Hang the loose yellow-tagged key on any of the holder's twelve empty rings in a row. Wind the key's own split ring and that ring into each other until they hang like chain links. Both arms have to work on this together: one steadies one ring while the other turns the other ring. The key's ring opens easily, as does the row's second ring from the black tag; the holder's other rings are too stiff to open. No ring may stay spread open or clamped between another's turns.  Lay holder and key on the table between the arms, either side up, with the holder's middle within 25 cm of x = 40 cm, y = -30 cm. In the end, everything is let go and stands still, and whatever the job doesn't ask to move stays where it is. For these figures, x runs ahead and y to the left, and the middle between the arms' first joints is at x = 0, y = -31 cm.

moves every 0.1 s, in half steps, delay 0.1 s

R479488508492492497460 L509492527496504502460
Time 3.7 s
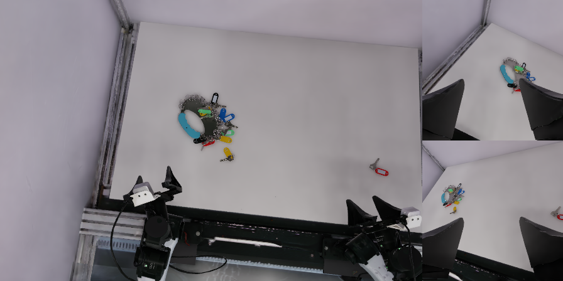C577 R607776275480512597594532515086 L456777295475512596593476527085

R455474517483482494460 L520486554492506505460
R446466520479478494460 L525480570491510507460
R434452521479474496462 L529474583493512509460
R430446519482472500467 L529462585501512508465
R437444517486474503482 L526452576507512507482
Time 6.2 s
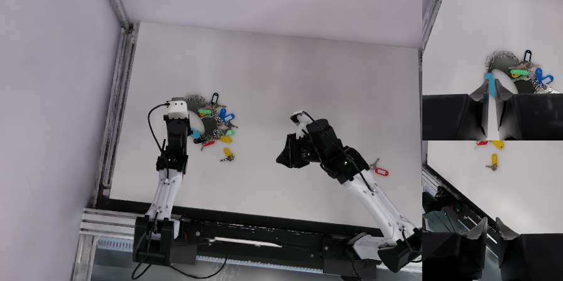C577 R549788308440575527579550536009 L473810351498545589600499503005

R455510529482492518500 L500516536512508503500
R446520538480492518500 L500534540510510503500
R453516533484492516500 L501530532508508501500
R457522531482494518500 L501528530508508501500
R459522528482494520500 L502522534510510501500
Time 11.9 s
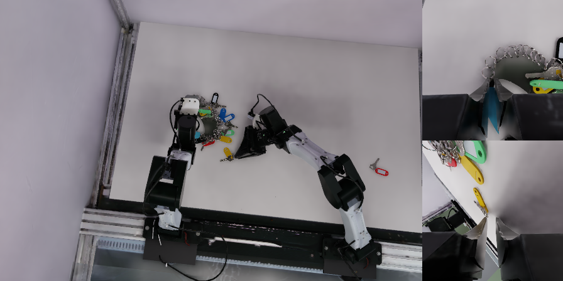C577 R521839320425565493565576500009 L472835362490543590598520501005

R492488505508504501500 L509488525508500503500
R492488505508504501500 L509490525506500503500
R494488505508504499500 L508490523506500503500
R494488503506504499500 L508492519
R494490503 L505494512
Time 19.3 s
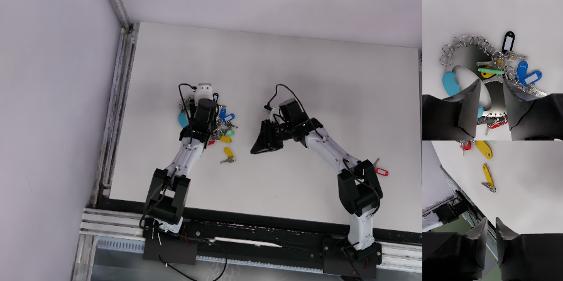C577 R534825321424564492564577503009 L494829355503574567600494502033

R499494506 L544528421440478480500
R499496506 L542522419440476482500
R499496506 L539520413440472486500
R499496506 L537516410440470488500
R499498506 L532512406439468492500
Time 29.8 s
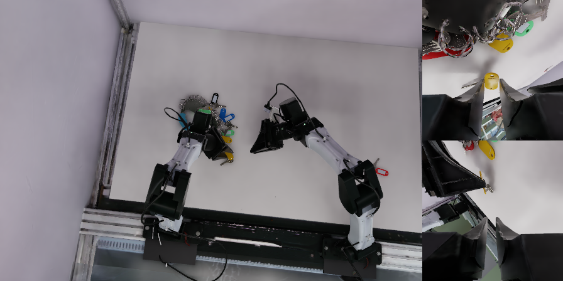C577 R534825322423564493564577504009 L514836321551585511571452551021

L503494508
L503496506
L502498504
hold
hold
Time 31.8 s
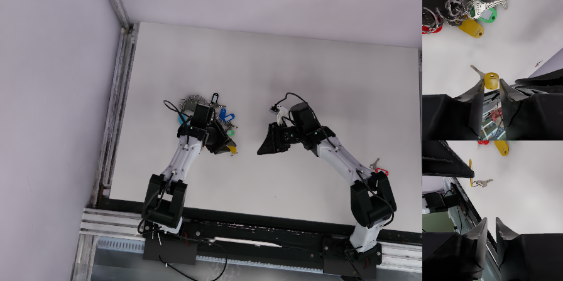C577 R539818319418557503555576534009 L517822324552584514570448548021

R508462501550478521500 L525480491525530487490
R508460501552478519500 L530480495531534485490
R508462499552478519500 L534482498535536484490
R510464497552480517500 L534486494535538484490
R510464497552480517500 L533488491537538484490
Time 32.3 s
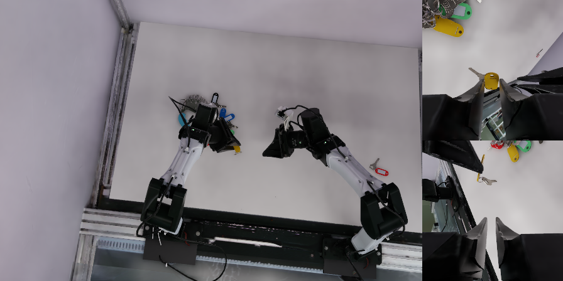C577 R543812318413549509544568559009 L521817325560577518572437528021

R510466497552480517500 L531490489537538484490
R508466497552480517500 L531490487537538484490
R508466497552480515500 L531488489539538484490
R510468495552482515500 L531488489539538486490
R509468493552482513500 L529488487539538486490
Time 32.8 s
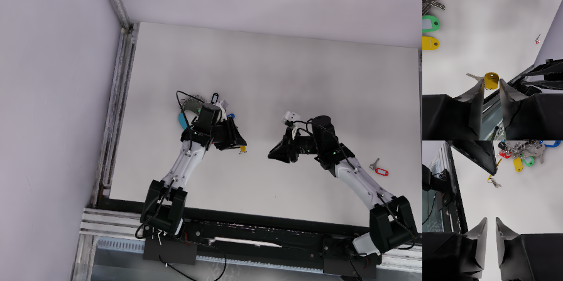C577 R546808315410541514535551579009 L526814324570568520570428501021

R511468491554482513500 L529486487541538486490
R509468493554482513500 L529486485541536484490
R509470491554484513500 L528486483541536484490
R511472491553484511500 L528484483543536486490
R511472489553484509500 L527482485543536486490
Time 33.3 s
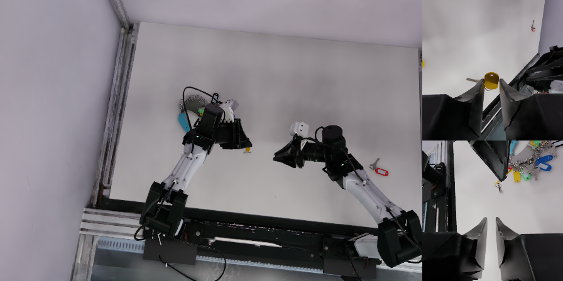C577 R550803312407532517527528592009 L531811323578559520562426474021

R511470491553484509500 L526482483545536485490
R511472489553484509500 L524482483545536485490
R505482493539488508500 L524484479545534485490
R500488498525490505500 L524482479545534485490
R494494505515494505500 L524482477545534485490
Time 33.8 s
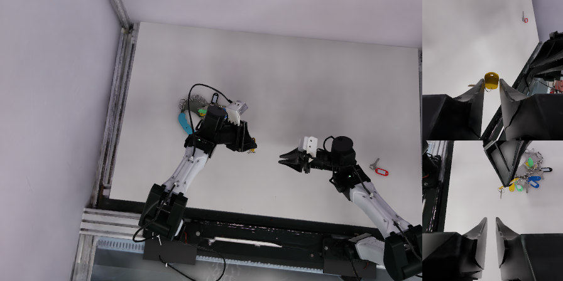C577 R553799309405524519521505598009 L534808322585549519552430451021

R495498507508494503500 L524480479545534483490
R494500505504496504500 L522480478547534483490
R496502502 L522482478547532485490
R496504502 L522480476547532485490
R498508502 L521478474547532485490
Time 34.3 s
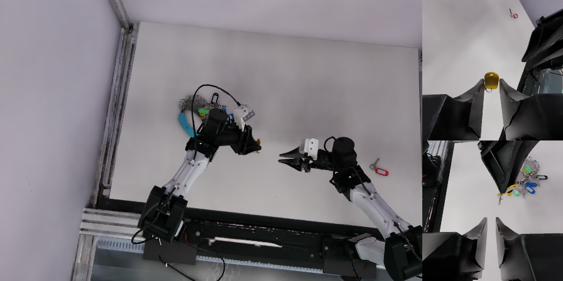C577 R552798310404522519519500598009 L538804320591539515537441429021

R498512502 L519480474547532485490
R500512502 L517482472547530485490
R500508500 L517482470547530485490
L515482470548530483490
L515480470548530483490
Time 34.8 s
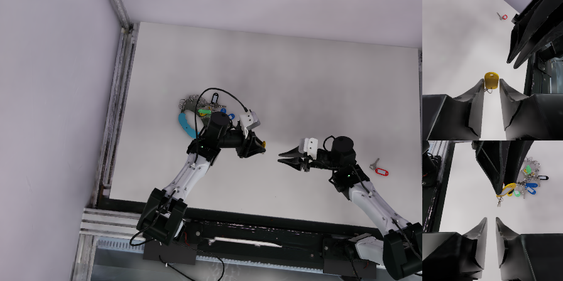C577 R552799310404521518518500598009 L541799317595529508521458412021

L515480470548528483490
L513482469547526485490
L511486469543524486490
L507488473537522488490
L507492475533520489490
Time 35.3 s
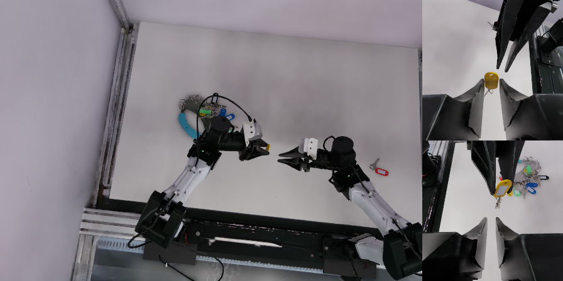C577 R552799310404522518518500598009 L544795314598519501505479402021

L505494475531518489490
L507496473531518489490
L503500476525516491490
L502502480519512494490
L500506484512508497490
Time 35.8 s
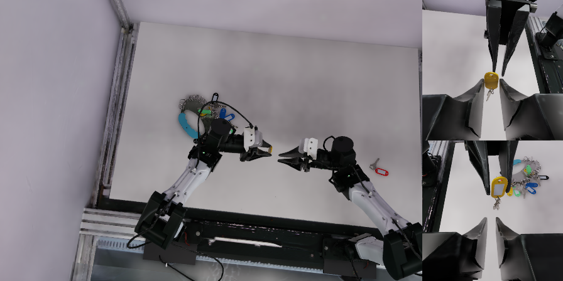C577 R552799310404522518518500598009 L545792312599514496497494400021

L499510486508506497490
L499512486506504499490
L499512486506504499490
L499512488
L499506492
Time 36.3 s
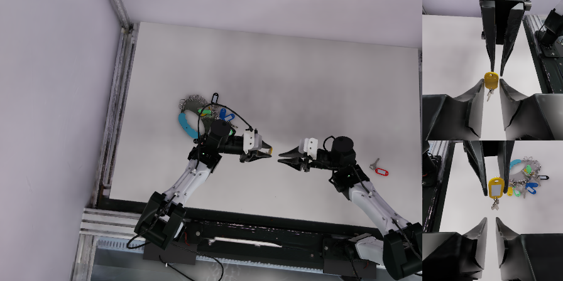C577 R552799310404522518518501598009 L545793311599513494494498400021

hold
hold
hold
hold
hold
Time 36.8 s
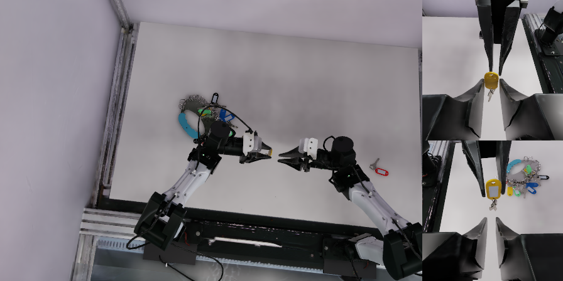C577 R552799310404522518518501598009 L545793310599513493494499400021

hold
R496498502499496490500
R490498505498492482500
R485492510499490474500
R482486516503488472500
R481496508501486468500
R484508504498486464500
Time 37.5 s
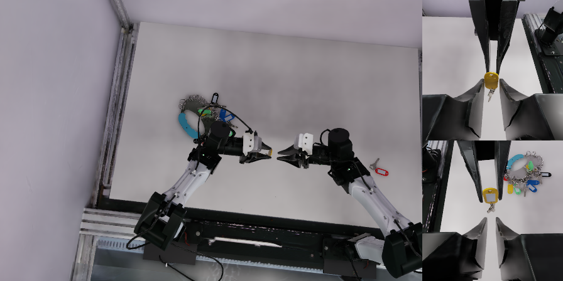C577 R550796312406532513514501599009 L545793310599513493494499400021

R486510503498486464500
R486508503498484464500
R492508499499488472500
R492506499501488472500
R492504497499486472500
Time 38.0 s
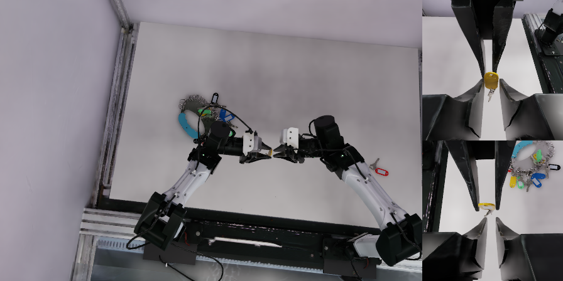C577 R547798313413549506508502600009 L545793310599513493494499400020

R490498503502488478500
R494496503505490485500
R502502496503494492500
R500498498504494496500
R496494500506494497500
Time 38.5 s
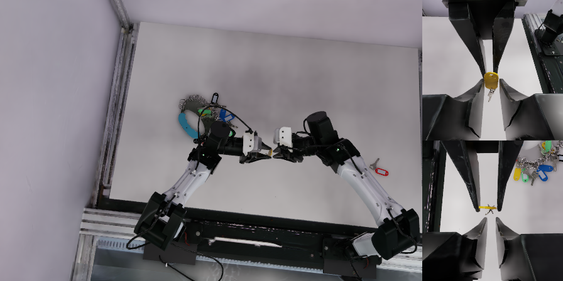C577 R547798313417556502505504600009 L545793310599513493494499400020

R494492503506496499500
R492490505506496499500
R492492505
R494494505
hold
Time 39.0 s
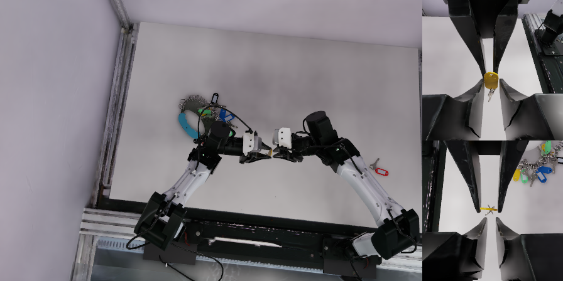C577 R546797313418557502503501600009 L545793310599513493494499400020

hold
hold
hold
hold
R498502498500504498505
R496504498500506496505
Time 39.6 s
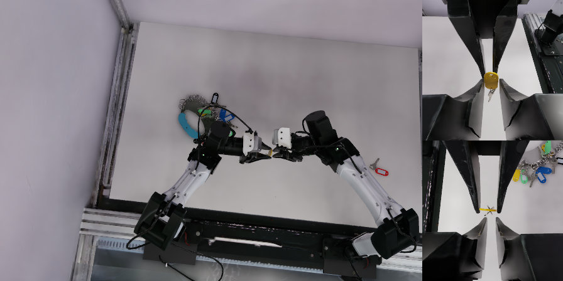C577 R546797313418557502503501600010 L545793310599513493493499400020

R494506497499508494500
R494506497499512494500
R496506498499514494500
R496506500500514496500
R496504498498512498500
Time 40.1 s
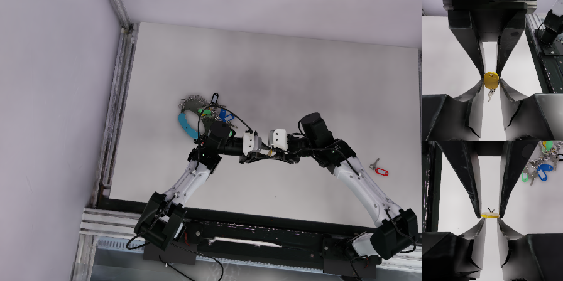C577 R545798313421561504505500600013 L545793310599513493493499400020

R496504498498508500500
R496504496498506500500
R494504497
R496504498
R498504498
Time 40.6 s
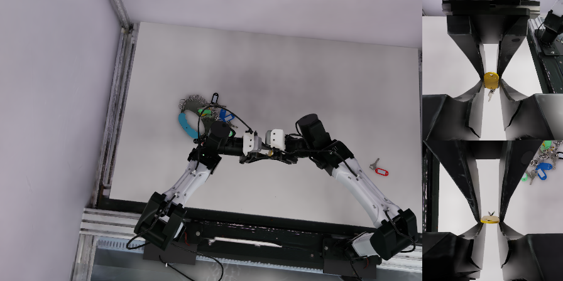C577 R543799313422562506507500600013 L545793310599513493493499400020

hold
hold
hold
hold
hold
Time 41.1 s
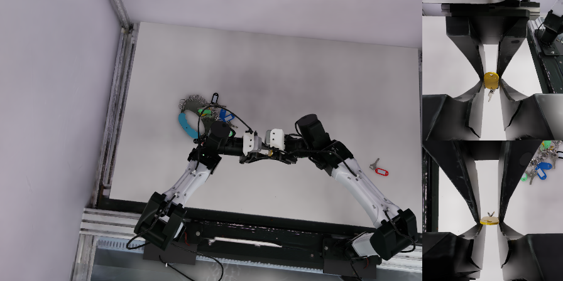C577 R543799313422562507509500600013 L545793310599513493493499400020

hold
hold
R502496498
R502494498
R502494498
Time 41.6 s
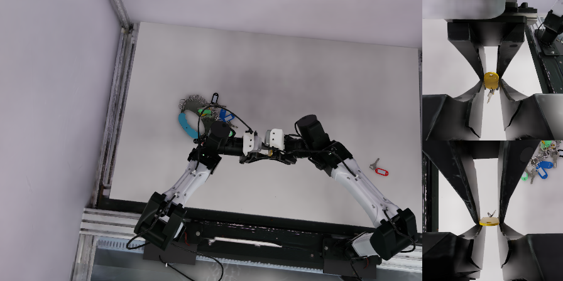C577 R543800313422562507510501600013 L545793310599513493493499400020

R502494498
R502494498
R502496498
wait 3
R504502498
R506502497
R506502497500500500496
R506502497
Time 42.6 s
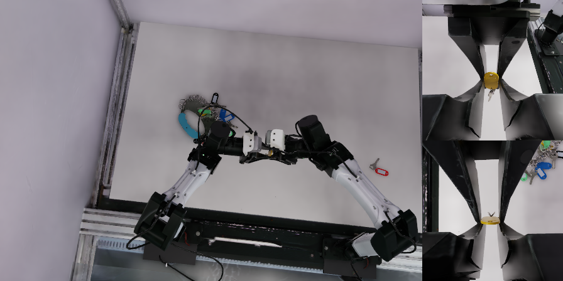C577 R543799312421561507510500600012 L545793310599513493493499400020

R504502498
hold
hold
hold
R502502502500500500492
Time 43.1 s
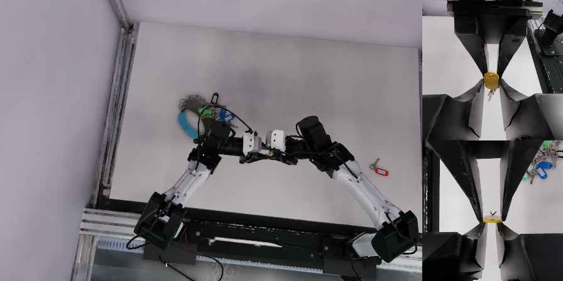C577 R544799312421561507510500600008 L545793310599513493493499400020

R500502500500500500492
hold
hold
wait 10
R500502500501500508499
R502502500502500518499
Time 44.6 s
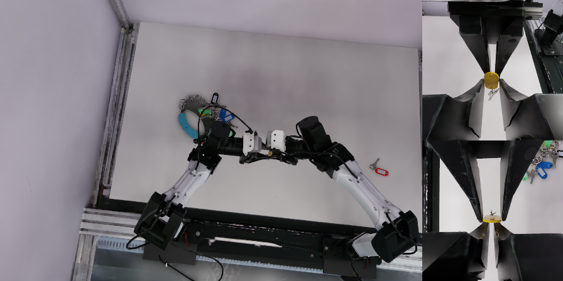C577 R544799312421561507510500600002 L545794310599513493494499400020

R502502500501500526499
R502500502499500530499 L500496502
R500498502497500532499 L500494502
R498498502498500534499 L500494502
R498498502498500534499 L500494502
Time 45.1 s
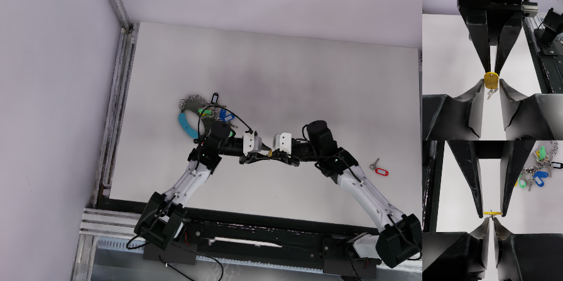C577 R544800312412546509509498600002 L545794310599514493494498400020

R498498502497500532499 L500494502
R498498502497500532499 L500496502
R500498502497500532499 L500496502
R500498502497500532499 L502496502
R500500502495500533499 L502496502
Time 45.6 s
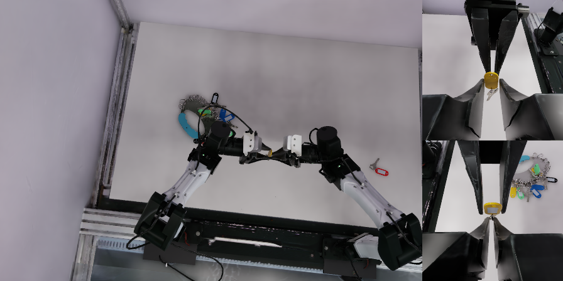C577 R545800312405530510509497600002 L545794310599514493494498400021

R500500502495500533499 L502496502
R498500500496498535499 L500496502
R496502502496496535499
R496502502496496535499
R498502502496498535499
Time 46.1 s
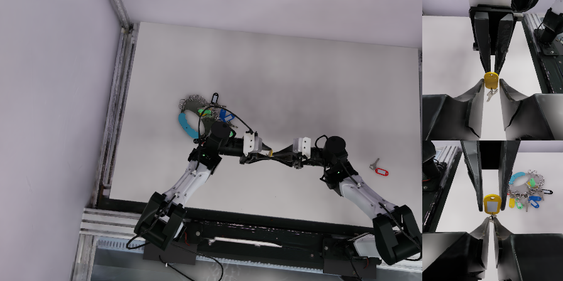C577 R545800311401508510510497599002 L545794310599513493493499400021

R500502502497498532499
R500502502497500524499
R500502502493500515499
R502502502493500507499
R502502504492500503499
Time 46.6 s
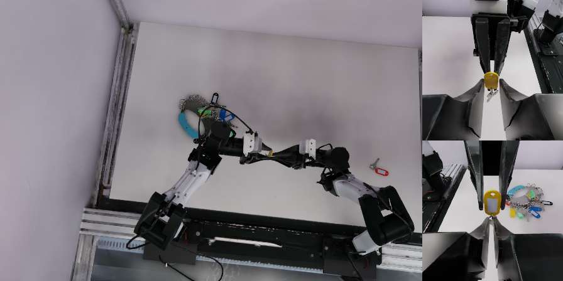C577 R545800311401495509509498600002 L545793309599513492492499400021

R500506504494500503499
R500508504494500501499 L498504502
R500508504 L498504502
R502508504 L498504502
R500508504 L498504502
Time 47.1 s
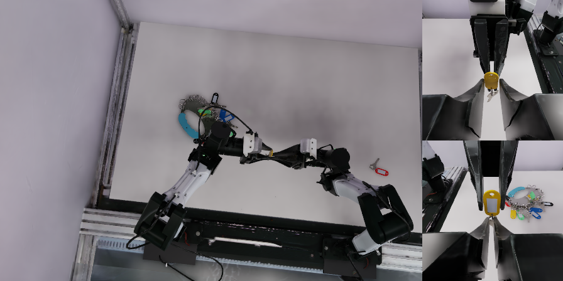C577 R545800311401494509510499600002 L545793310599513492492500400021

R500506502
R498504502
hold
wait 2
R498500502498502500514
R498500502500502500508
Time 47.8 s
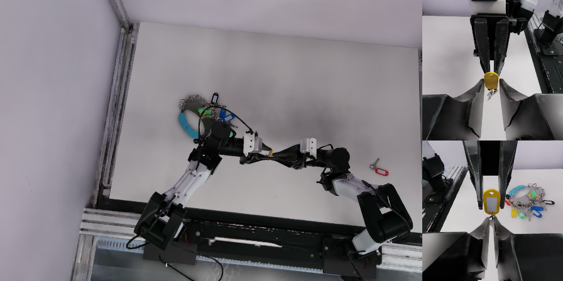C577 R545800311401494509509500600002 L545794310599514493493498400021

R498500502500502500506
R498498502
R500496504
R500494504
R500496502
R498496502
R500496502
R500496502
R500496502
R500496502
R500496502
R500496502
R500496502
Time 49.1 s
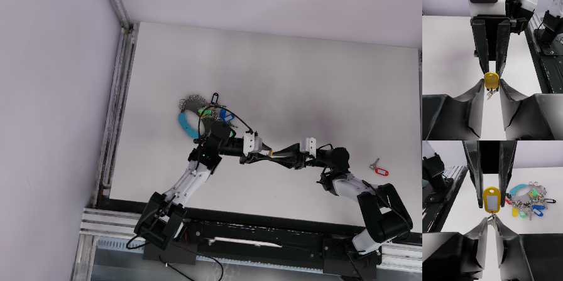C577 R545801311401495509509501600008 L545794310599513493493499400021

hold
hold
R500496500500500496500
R498496500499500492500
R498496500499500488500
R498488500501500486500
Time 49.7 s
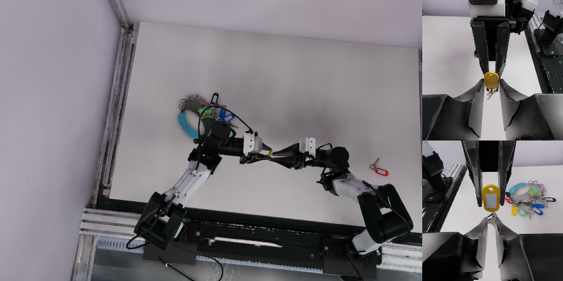C577 R545802312401496510510502599008 L545794310599513493493499400021

R498486500500498484500
R498492498498498482500
R496498496496498482500
R495502492494498481500
R497504492495498486500
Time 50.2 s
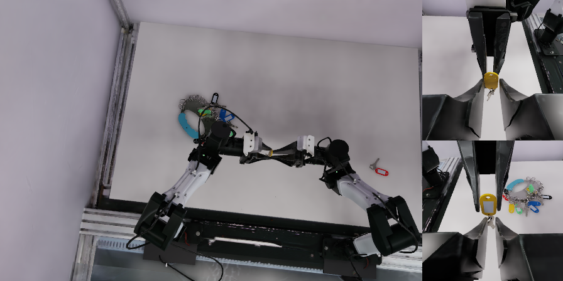C577 R545799313401504511511500599008 L545794310599513493493499400021

R497502492497498490500
R499500492
R497496492
R497490492
R497486494
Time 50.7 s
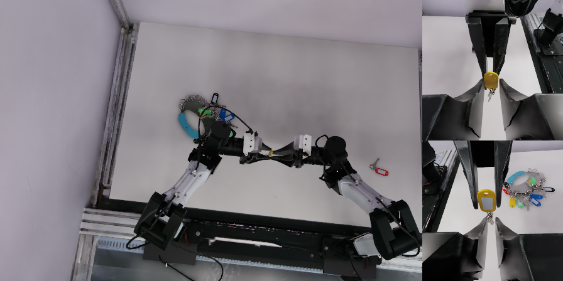C577 R545801312401511512512502599008 L545794310599513493493499400021

R498486496
R498492498
R498498496
hold
hold
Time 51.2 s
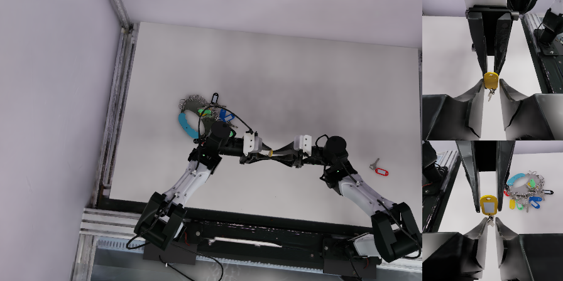C577 R545800312401510511511501599008 L545794310599513493493499400021

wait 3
R500502496
R500502496
R501502494
R502502496500500500493
R502502496500500500493
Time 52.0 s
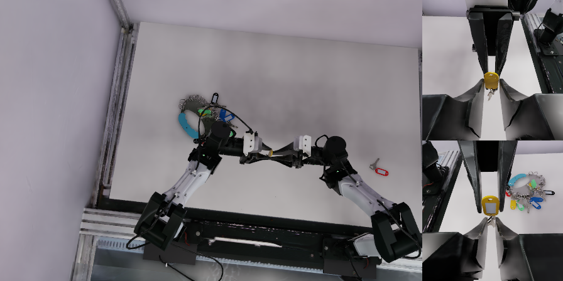C577 R545800312401510510510501599003 L545793310599513493493499400021

R502502496
R502502496
R502502496
R502502496
R502502496
R502502496
hold
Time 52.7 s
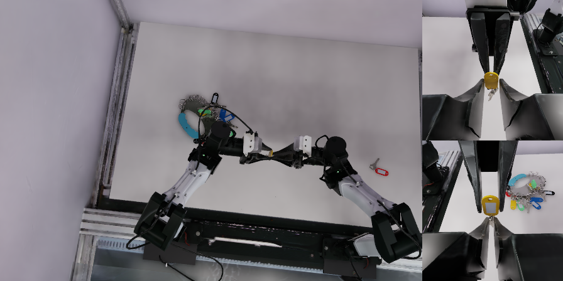C577 R545799311401510510510500599003 L545793309599513492492499400020

hold
L500502504
L500502504
L500502504
L500502504
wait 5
R500502500498498500514
R500502500498498500506
hold
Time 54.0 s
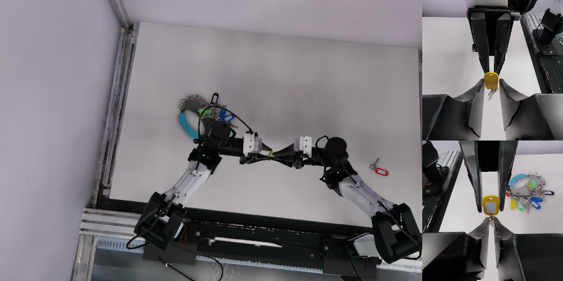C577 R545799311401510510510500599012 L545794310599514494494499400020

L502500496
L501500494
L501500492
R500502504 L501500492
R500504504 L501500494
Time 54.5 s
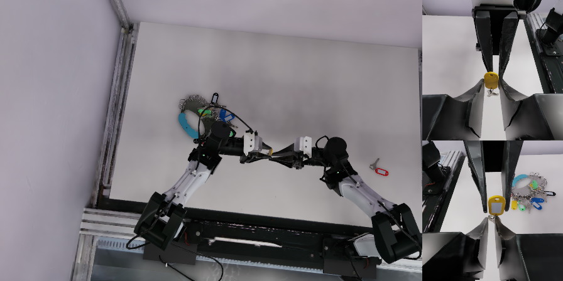C577 R545799311401510509509500600006 L545794311599514495495499400020

R500502504 L501500494
R500502504 L501498494
R500502504 L499500494
R498502504
R498502502
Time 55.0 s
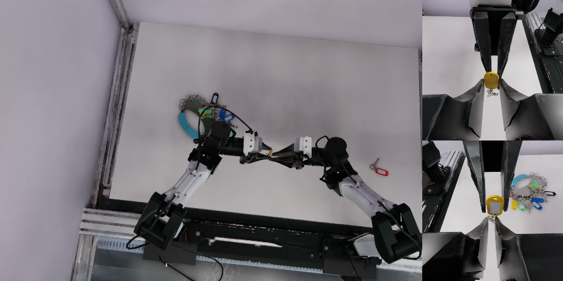C577 R545799311401510509509500600006 L545793310599513493493499400020

hold
hold
R500498504
hold
hold
hold
R498496502
R498496502
R500496502
R500496502
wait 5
R500498500502502500495
R500500500502502500495
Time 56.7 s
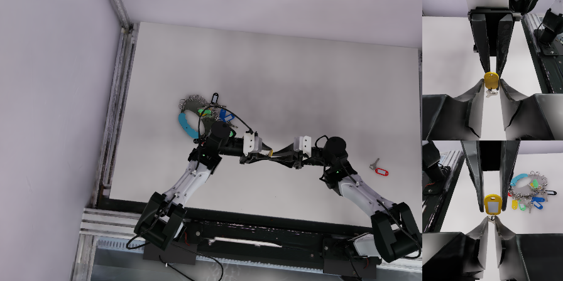C577 R545800311401510509509501600003 L545793310599513493493499400020

hold
hold
hold
hold
hold
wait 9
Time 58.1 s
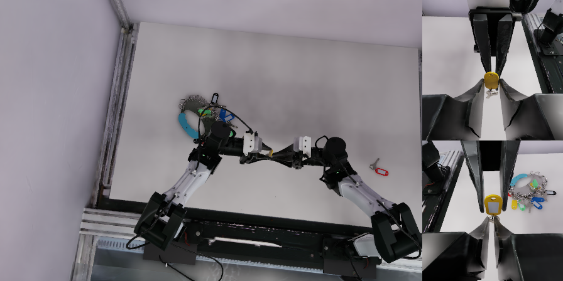C577 R545800311401510510510501599002 L545793310599513493493499400020

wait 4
L496502500
L494502501
L492502501
L492504501
L490506501
L492506499
L492506499
L494506497
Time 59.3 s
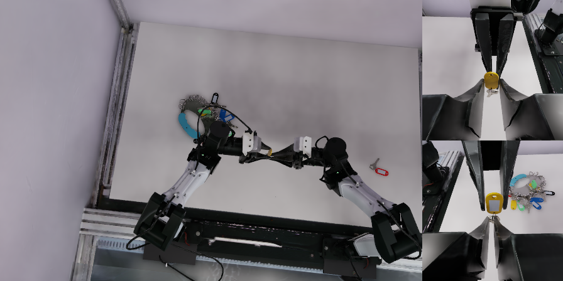C577 R545800311401510510511500599002 L545793310599513494494499400020

L496506496
L496506496
L496506496
L496506496
L498506496
L498504496
L500502496
L500502496
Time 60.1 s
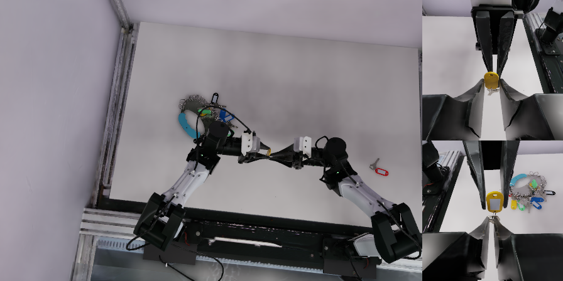C577 R545800311401510510510500599002 L544794310599513494494500400020

L500502496
hold
hold
hold
hold
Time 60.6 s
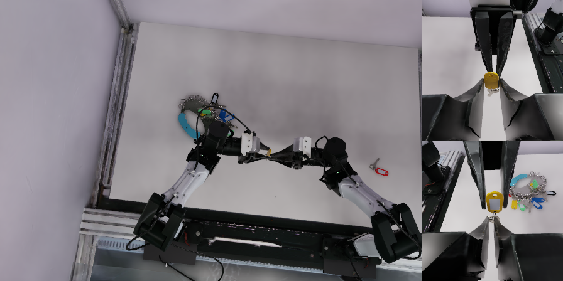C577 R545800311401510510510501600002 L544794310599513493493499400020

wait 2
L500502500498500500514
L500502500498500500514
L500502500498500500512
L501500506
L501500508
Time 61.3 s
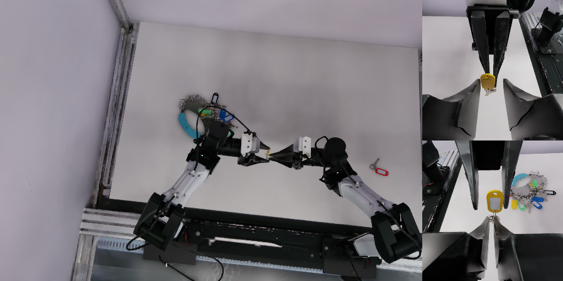C577 R545800311401510510510501599002 L544794309599513491491498400033

L501500508
L501500508
L501500508
L501500508
L501500508
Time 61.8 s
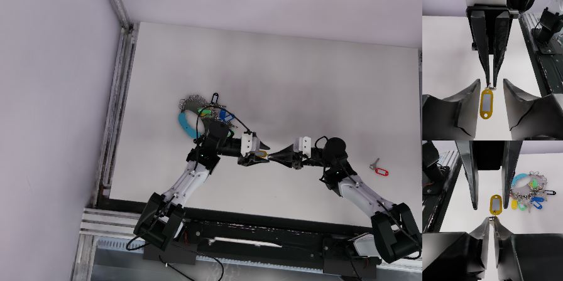C577 R545800311401510510510501599002 L544794309599513491491498400033

L501500508
L493502507
L484504506
L478508504
L476512499
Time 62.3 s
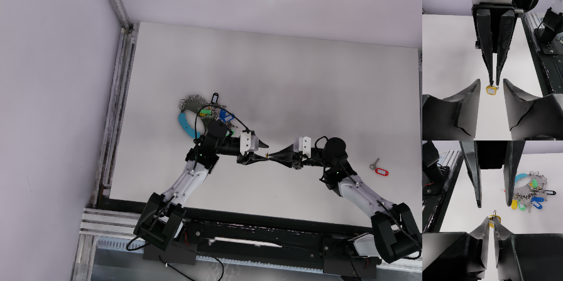C577 R545800311401510510510501599002 L542794311599513495495497400033

L481516490502504498487
L484516486504504498487
L490516485506500495490
L497514486508496495500
L501510490509492493500
